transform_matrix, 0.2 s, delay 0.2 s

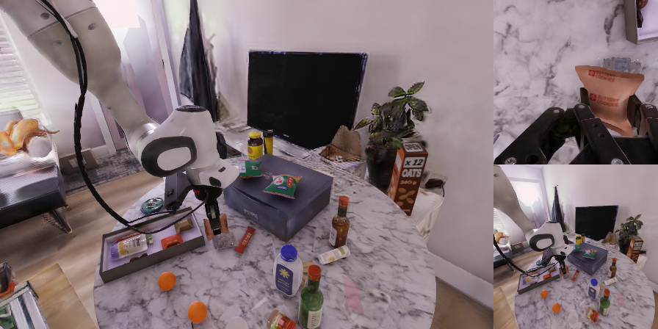R 477 1 112, 3 -1 -100, 59 81 1, 38. Camera 150 -427 588, 66 59 -47, 64 -76 -6
matrix: -0.809 0.587 0.033 0.477 0.587 0.809 -0.014 0.001 -0.034 0.008 -0.999 0.112; gripper: 0.038

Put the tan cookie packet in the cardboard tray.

matrix: -0.797 0.604 -0.003 0.380 0.604 0.797 -0.001 0.134 0.001 -0.003 -1.000 0.122; gripper: 0.000
